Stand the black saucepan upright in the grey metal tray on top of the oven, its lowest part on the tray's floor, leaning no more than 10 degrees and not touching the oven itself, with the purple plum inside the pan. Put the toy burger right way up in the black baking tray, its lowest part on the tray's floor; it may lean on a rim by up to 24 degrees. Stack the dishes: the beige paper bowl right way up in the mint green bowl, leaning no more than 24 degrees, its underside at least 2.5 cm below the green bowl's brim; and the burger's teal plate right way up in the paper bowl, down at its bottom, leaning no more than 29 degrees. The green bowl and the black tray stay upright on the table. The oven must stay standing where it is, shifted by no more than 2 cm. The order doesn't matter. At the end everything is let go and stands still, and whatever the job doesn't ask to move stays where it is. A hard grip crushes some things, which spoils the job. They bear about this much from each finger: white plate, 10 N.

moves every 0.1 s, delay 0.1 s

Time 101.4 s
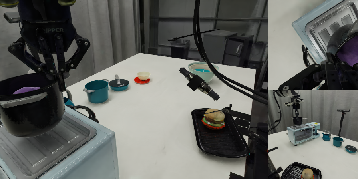C527 R465537330498600498407497464005e586454328

R493526500
R492519500
R492514500
R493509499
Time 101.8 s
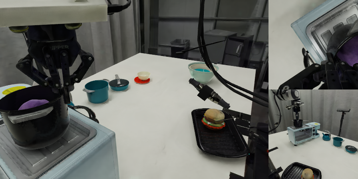C527 R465543330498600498407497464005e585455328

R494506499
R494505499
R493504499
R493503499500499502519
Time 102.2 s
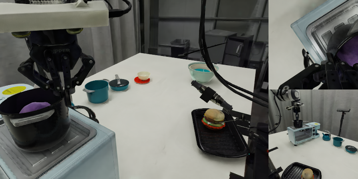C527 R465544330498600498407497464005e585455328

R493503499500499502519
R493503500500499502518
R495503499500499501509
R497503499
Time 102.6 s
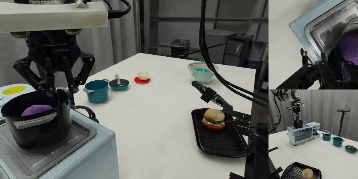C527 R465544330497600498407496463023e585455328

R498503499
R498503499
R498502499
R498501499
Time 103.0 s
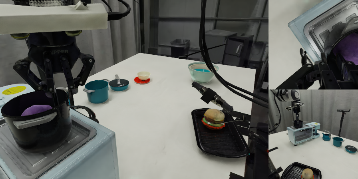C527 R464545330496600498407496463024e585455328

hold
hold
R498487500
R498475500
